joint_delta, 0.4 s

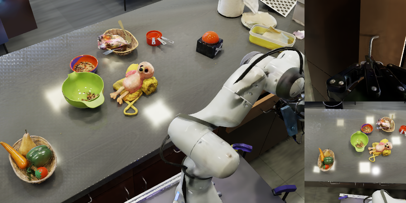R joints -79 51 -13 -96 73 112 -54, 173 -622 -98, 78 5 -63, 63 4 78, 6. Camera -443 454 1118, 58 -35 -73, -52 -85 0

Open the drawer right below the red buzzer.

R526464442464431558527494
